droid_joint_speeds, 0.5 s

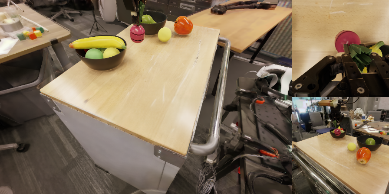R joints 3 15 -2 -102 1 117 -2, 628 13 140, 0 0 -100, -3 100 0, 22. Camera 407 443 300, 27 -62 -73, -91 -40 0

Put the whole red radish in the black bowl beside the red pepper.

[0.00, 0.00, 0.00, 0.01, 0.00, 0.00, 0.00, 1.00]
